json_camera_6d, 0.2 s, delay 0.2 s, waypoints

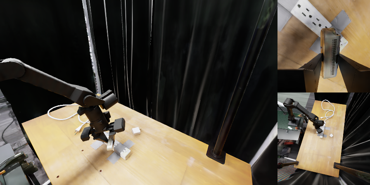R -131 218 516, 27 85 46, 96 -27 -7, 23. Camera 524, 1 -90 -43
{"arm": {"position": [-0.131, 0.218, 0.516], "rotation": [-0.064, -0.462, 0.885, 0.961, -0.269, -0.071], "gripper": 0.023}}

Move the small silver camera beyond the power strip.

{"arm": {"position": [-0.092, 0.171, 0.618], "rotation": [-0.498, -0.432, 0.752, 0.807, -0.547, 0.221], "gripper": 0.010}}
